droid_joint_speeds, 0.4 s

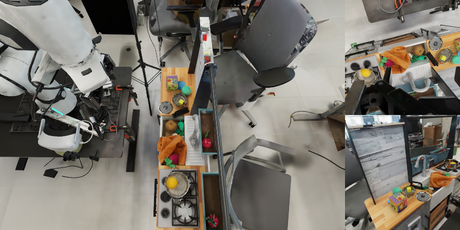R joints -5 -21 -14 -120 0 97 -8, 412 -144 604, 0 11 -99, 18 98 10, 89. Camera 632 -429 1096, -2 40 -92, 100 5 0

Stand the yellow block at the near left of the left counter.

[0.05, 0.32, 0.08, 0.12, 0.00, 0.20, 0.23, 0.00]
